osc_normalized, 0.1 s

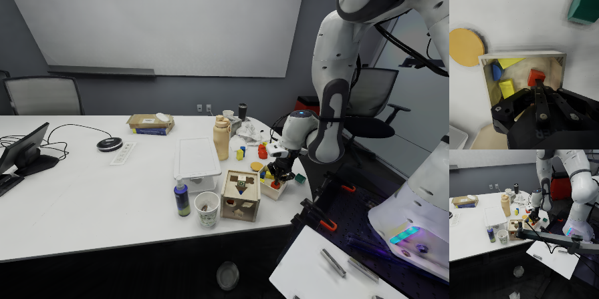R 376 -55 44, 4 1 -100, -99 -9 -4, 1. Camera 162 524 598, 58 -59 -56, -69 -72 4

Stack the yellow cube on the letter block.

[0.010, 0.029, 0.091, -0.007, 0.001, -0.002, 0.07]
